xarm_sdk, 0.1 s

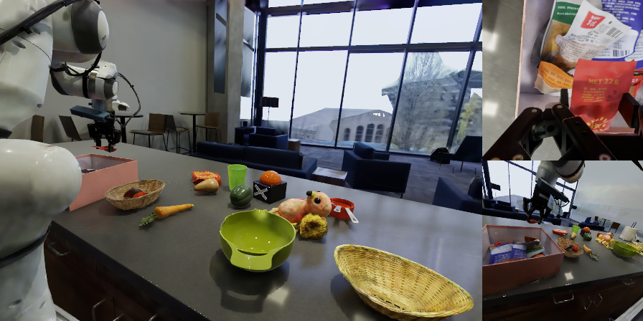R 525 474 178, 5 19 -98, -24 96 17, 55. Camera -127 -444 382, 89 39 -23, 41 -91 4
arm.set_servo_cartesian([524.6, 473.7, 177.6, 169.9, 5.2, -166.9])
arm.set_gripper_position(530)

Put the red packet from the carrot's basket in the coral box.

arm.set_servo_cartesian([537.7, 520.2, 172.9, 169.1, 8.2, -170.8])
arm.set_gripper_position(521)
